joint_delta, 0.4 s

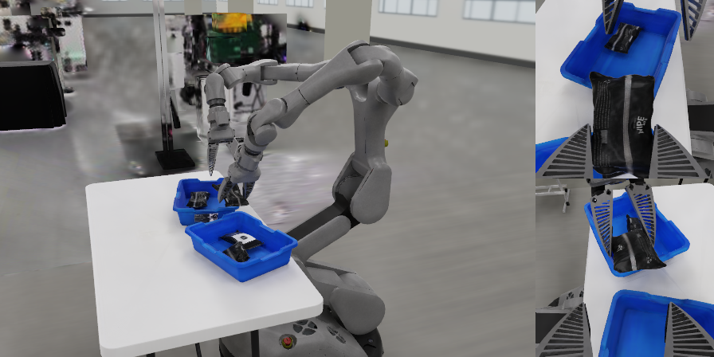R joints 4 -46 -85 -93 43 -43 61, 296 -16 194, 1 56 -83, 100 -5 -2, 103. L joints -46 38 159 -94 -79 1 -38, 310 128 149, 15 -51 -85, -98 -16 -8, 81. Base. Camera 692 1706 808, -29 -89 -34, -95 31 0

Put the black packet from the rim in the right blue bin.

R507544509491516462478502 L536489441520555491439495 B500500500
